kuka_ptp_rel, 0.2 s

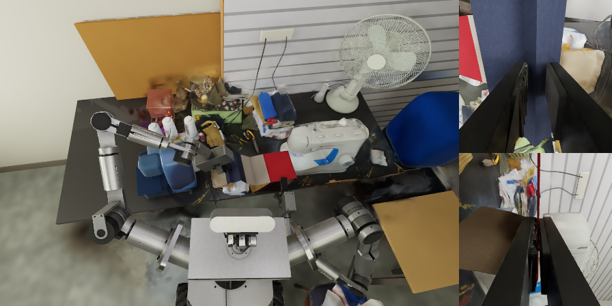R joints 71 -97 -130 -116 -97 54 -2, 276 -244 152, 100 -1 0, 0 0 100, 3. L joints -38 58 17 -117 -105 38 64, 306 29 236, 7 -45 -89, -14 88 -46, 15. Camera -157 48 1233, 48 -3 -88, -1 -100 2

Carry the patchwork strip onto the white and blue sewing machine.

R: PTP_REL {A1 -0.48, A2 0.69, A3 -0.23, A4 0.19, A5 -0.67, A6 1.31, A7 1.34}
R: GRIP(1.1)
L: PTP_REL {A1 1.73, A2 1.14, A3 0.21, A4 0.04, A5 2.88, A6 -1.06, A7 -1.40}
L: GRIP(0.0)
